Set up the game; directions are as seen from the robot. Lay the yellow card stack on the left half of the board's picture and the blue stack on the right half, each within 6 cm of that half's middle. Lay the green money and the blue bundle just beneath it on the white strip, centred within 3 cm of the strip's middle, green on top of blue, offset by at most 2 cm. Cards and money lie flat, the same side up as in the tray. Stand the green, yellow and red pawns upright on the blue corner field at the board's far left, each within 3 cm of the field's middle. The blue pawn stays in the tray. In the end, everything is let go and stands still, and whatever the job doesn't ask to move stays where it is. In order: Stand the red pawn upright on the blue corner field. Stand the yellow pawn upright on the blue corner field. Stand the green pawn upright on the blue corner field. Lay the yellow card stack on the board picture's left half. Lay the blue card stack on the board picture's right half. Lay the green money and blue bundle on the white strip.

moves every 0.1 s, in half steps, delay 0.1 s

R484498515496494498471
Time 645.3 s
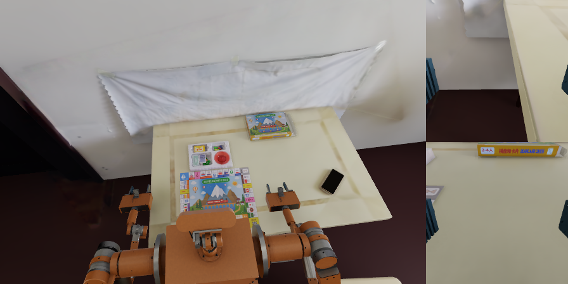C555 R579817397491536593599498510083e606802258 L382819395491539592599498511089e396811251

R465496529494488495472 L502496502
R438488556491478493481 L502496502
R414486576487472489493
R405480589485468486500
R398480592483464486500
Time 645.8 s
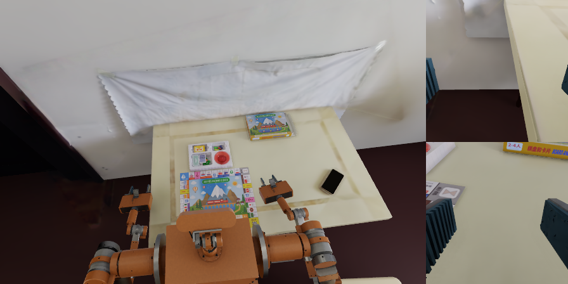C555 R560815413474550582593491535060e607807287 L382819395491539592599498511089e396811251

R398470598487464487500
R402470597487466487500
R398474596485466486500
R398476594483464486500
R396472598483464486500
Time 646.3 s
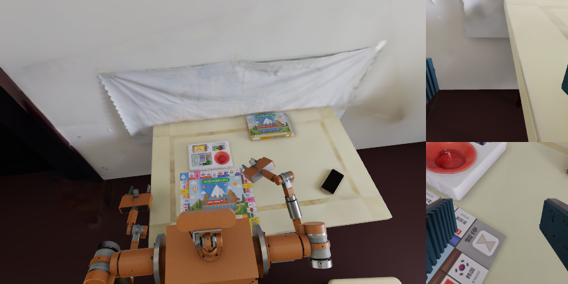C555 R536812435459566563576488563060e600804331 L382819395491539592599498511089e396811251

R396472598483466486500
R398472594485466486500
R401474589485466486500
R412488580487472489500
R421502567489476489500
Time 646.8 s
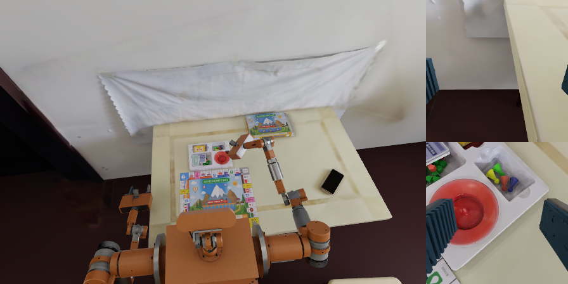C555 R510808459451579538551491585060e583785366 L382819395491539592599498511089e396811251

R445522543491486493500
R470536523
R485530511
R492516503
R494506501e484502496
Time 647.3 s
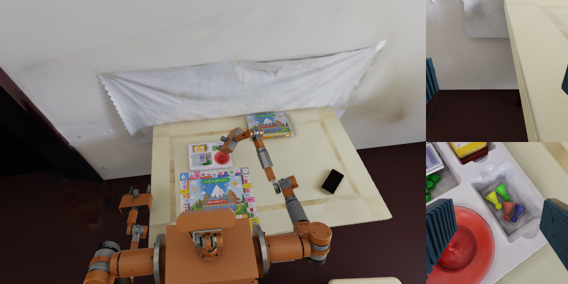C555 R502815465451582531545493589060e572775374 L382819395491539592599498511089e396811251

Re486502497
R496498500
hold
hold
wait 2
R498504504500512500460
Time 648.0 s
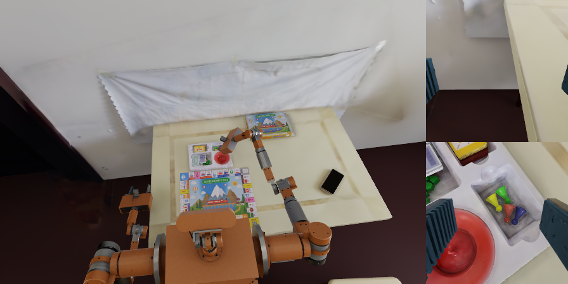C555 R501815465452582532547493588055e570778372 L382819395491539592599498511089e396811251

R497510506502524500460
R493520507504548502470
R491528509504568504482
R485532505504572504494
R485532507504574504500
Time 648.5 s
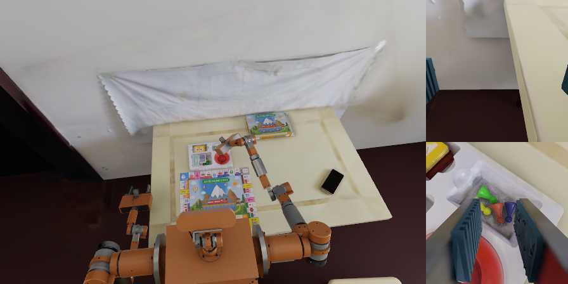C555 R501821468472580553583492555021e564782367 L382819395491539592599498511089e396811251

R485530509502556504500e430502477
R485526509502538502500e439492486
R487518505500520502500
R490512501
R498504504
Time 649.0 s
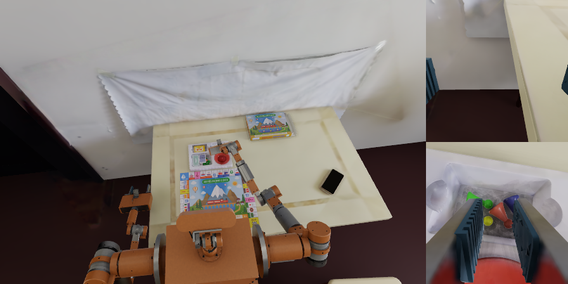C555 R499827470489579560596493526020e552783363 L382819395491539592599498511089e396811251

hold
hold
hold
R500502502
R500506504
R499512508
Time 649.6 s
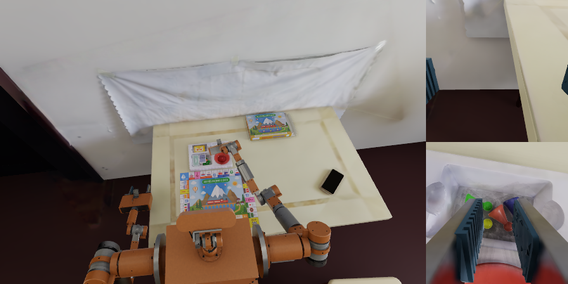C555 R499828471489579560596493526020e552782363 L382819395491539592599498511089e396811251

R499518512
R499520514500500502500
R497522514
R499516510
R499508506
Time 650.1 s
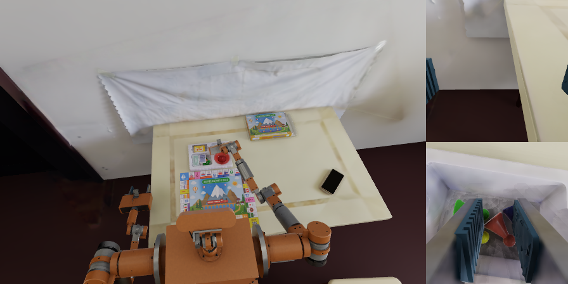C555 R498833474489579560596494526020e552781364 L382819395491539592599498511089e396811251

R500504502
hold
hold
hold
R500502500500500502488
R500500500500500502488
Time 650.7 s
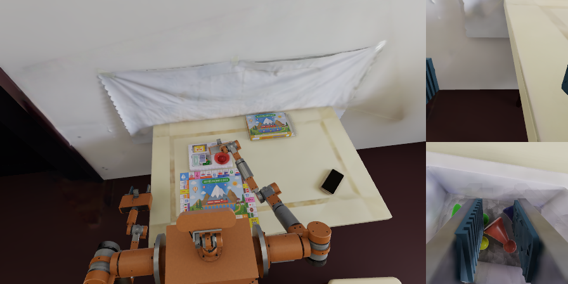C555 R498833474488579561597495526014e551780365 L382819395491539592599498511089e396811251

R498500500500500500495
R500500500500500500495
R500500500500500500495
R500500502500500500504
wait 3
R500492500
R500484500
R500466496
